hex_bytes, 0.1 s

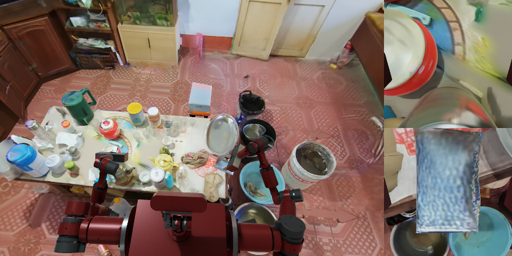R 251 1277 583, -29 95 13, 40 0 92, 92. L -427 1216 605, 2 83 56, 100 1 -5, 92. Camera 1351, 1 83 55, 100 -2 0

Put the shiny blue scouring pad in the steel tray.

7F880282280080080000080080080080080080000E
